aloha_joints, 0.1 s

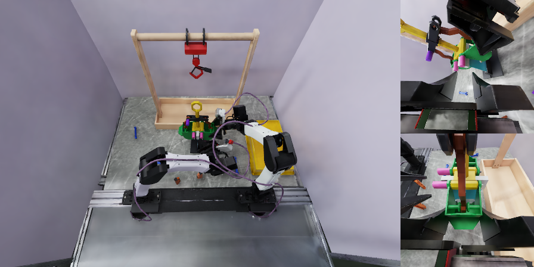R joints 14 97 58 -4 -65 -40, 334 -65 161, 6 96 -27, 100 -6 0, 70. L joints -79 113 84 -46 -79 -20, 238 -20 188, 97 15 -18, -6 -59 -81, 41. Camera -184 0 968, 53 -1 -85, -1 -100 0
[-1.382, 1.975, 1.459, -0.798, -1.376, -0.352, 0.48, 0.251, 1.700, 1.013, -0.063, -1.141, -0.697, 0.81]

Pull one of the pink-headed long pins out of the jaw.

[-1.380, 1.971, 1.465, -0.799, -1.389, -0.359, 0.48, 0.251, 1.700, 1.013, -0.063, -1.141, -0.697, 0.33]
